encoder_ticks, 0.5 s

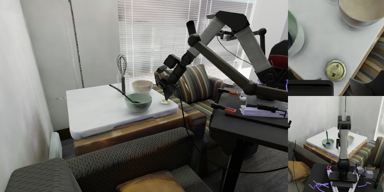R joints 4 125 71 -5 1 1, 454 32 46, 52 3 -85, 5 -100 0, 74. Camera 136 860 407, 47 -79 -38, -86 -51 -1
2096,3474,2860,1996,2055,2061,74

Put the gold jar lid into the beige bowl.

2097,3525,2863,2050,2060,2066,74
